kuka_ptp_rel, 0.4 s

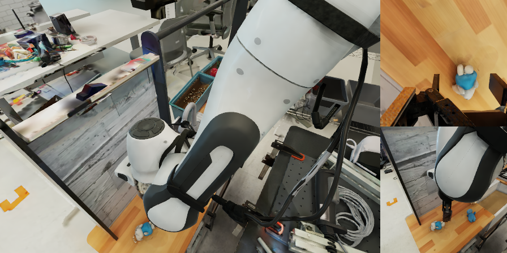R joints 20 53 5 -103 4 159 -39, 572 285 194, 2 11 -99, -85 52 4, 66. Camera 346 403 800, 42 -56 -71, -80 -60 0

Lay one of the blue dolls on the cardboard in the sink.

PTP_REL {A1 0.63, A2 1.36, A3 0.47, A4 2.84, A5 0.07, A6 -2.01, A7 2.17}
GRIP(65.4)
